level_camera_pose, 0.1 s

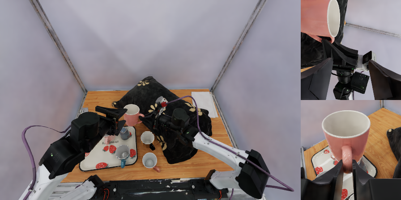R -33 596 352, -91 1 41, 40 27 88, 13. L -115 490 295, 29 41 87, 18 -91 37, 60. Camera 891, 1 79 62, 100 -1 0
R492649338409501541540527588013 L471622324529541587518409537060

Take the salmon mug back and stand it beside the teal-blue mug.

R493644339410497543543475587000 L468632324510559580528421555060
